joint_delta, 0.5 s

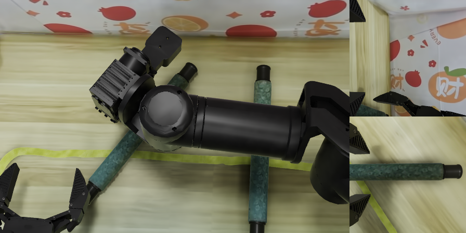R joints -71 -10 84 -86 -154 -30 -90, 433 61 69, 0 1 -100, -68 -73 0, 70. L joints 47 14 9 -142 15 15 -5, 373 225 113, 94 -18 -27, -18 -98 1, 108. Camera 169 16 1021, 28 -3 -96, -10 -100 0

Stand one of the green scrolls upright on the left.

R506509509525499509516501
